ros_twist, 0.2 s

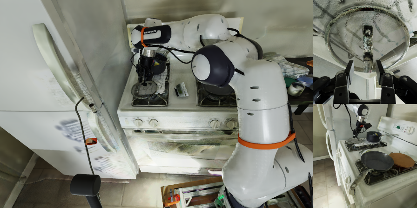R 618 338 94, -21 30 -93, -83 -55 1, 40. Camera -149 286 700, 69 -1 -72, -11 -99 -9

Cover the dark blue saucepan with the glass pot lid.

twist: {linear: {x: -0.003, y: -0.001, z: -0.018}, angular: {x: 0.00, y: 0.00, z: 0.00}}
gripper: {position: 0.040}
